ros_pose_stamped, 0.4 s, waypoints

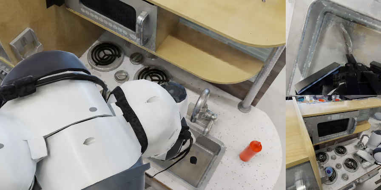R 561 -147 -42, -1 0 -100, 92 39 -1, 2. Camera 222 -305 911, 41 30 -86, 59 -81 0
pose: {position: {x: 0.5606, y: -0.1470, z: -0.0422}, orientation: {x: -0.553, y: -0.833, z: 0.003, w: 0.002}}
gripper: {position: 0.0023}

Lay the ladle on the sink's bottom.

pose: {position: {x: 0.5599, y: -0.1467, z: -0.0423}, orientation: {x: -0.556, y: -0.831, z: 0.003, w: 0.002}}
gripper: {position: 0.0363}
